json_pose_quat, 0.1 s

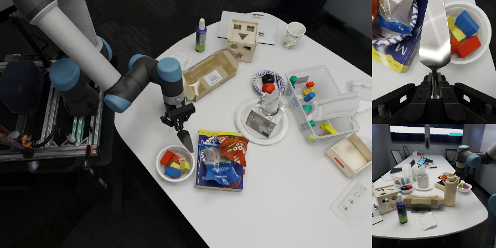R 423 -194 139, 7 -24 -97, -94 -35 2, 7. Camera 421 -687 1116, 3 46 -89, 100 -6 0
{"arm": {"position": [0.423, -0.194, 0.139], "rotation": [0.078, 0.817, -0.563, 0.098], "gripper": 0.007}}

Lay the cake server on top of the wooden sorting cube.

{"arm": {"position": [0.440, -0.179, 0.261], "rotation": [0.062, 0.861, -0.498, 0.084], "gripper": 0.000}}
